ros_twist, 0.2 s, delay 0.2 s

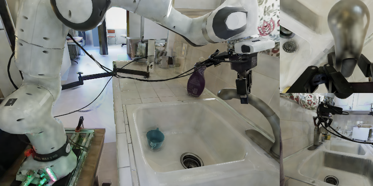R 729 44 178, 26 -22 -94, 68 73 1, 49. Camera 322 -408 433, 3 88 -47, 100 -2 3

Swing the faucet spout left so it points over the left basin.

twist: {linear: {x: -0.038, y: 0.040, z: 0.147}, angular: {x: 0.01, y: -0.02, z: -0.01}}
gripper: {position: 0.087}
